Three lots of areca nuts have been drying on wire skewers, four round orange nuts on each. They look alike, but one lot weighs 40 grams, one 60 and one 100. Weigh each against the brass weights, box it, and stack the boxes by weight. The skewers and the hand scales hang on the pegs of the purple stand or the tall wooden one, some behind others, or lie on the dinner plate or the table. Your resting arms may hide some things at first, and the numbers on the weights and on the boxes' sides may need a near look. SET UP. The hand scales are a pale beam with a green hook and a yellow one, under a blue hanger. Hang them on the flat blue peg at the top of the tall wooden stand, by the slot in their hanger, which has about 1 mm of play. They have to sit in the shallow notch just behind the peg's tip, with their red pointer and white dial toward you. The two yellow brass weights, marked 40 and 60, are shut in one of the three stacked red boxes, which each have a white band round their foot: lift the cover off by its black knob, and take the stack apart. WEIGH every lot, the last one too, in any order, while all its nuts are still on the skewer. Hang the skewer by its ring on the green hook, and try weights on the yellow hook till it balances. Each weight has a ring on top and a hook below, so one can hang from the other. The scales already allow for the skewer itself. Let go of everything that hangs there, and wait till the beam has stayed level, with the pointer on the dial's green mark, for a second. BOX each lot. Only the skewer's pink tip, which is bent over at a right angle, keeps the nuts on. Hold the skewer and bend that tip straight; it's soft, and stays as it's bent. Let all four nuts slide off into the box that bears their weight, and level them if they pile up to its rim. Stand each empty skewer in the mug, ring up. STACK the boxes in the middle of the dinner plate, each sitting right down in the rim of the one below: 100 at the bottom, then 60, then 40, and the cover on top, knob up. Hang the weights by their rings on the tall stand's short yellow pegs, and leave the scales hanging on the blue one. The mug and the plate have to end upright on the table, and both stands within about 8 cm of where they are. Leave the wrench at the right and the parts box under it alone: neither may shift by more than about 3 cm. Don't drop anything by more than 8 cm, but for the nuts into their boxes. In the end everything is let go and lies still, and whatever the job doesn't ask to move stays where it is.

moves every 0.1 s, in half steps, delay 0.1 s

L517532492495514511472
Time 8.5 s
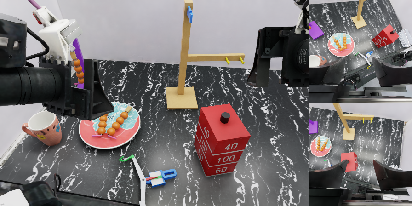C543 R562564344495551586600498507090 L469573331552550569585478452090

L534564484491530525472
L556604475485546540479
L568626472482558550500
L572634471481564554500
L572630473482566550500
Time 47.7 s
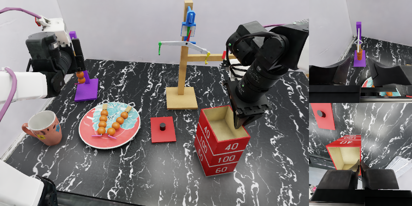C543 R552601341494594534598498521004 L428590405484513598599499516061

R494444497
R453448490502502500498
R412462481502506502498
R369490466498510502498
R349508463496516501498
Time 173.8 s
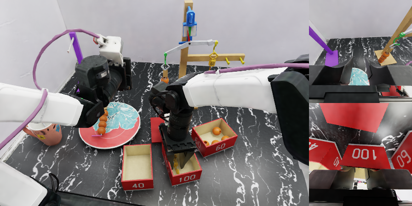C543 R514636331491600498596510525027 L475595393519504598598500481041

R498498502
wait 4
R498498502500500500474
R498498502502502500474
R500498500500502500483
R500498500500502500485
R500498500500502500485
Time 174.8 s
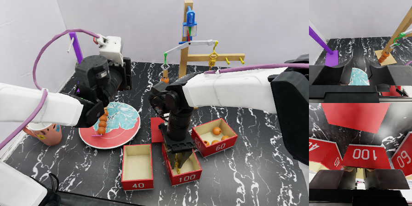C543 R513636332490600498596510525017 L475595393519504598598500481041

R500498500500502500485
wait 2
R504488500
R506478503
R508454503
R509430507
R514402504
R520384498
R535362478510500501490
R551346462516500502490
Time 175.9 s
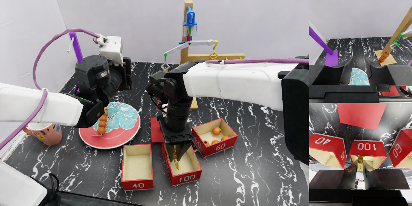C543 R512622333488599501596511525017 L475595393519504598598500481041

R572344471534502504490
R586352488548504506490
R589404529558504507490
R585450565564504506490
R576488604570504505490
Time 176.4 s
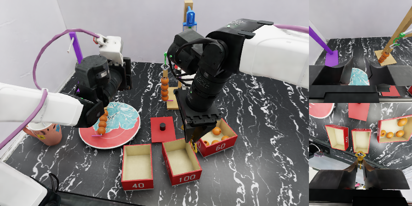C543 R524599331481594527596512527017 L475595393519504598598500481041

R564500631578504508490
R553492642585502512490
R546476649593500515490
R544460652597500518490
R541452656601500518490
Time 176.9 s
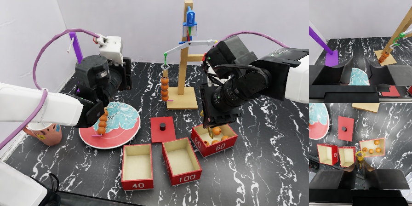C543 R537606352478574564596505527017 L475595393519504598598500481041

R541446656602500519490
R541440654602500519490
R540430652604500519490
R536422650606498521490
R526430632595496518490
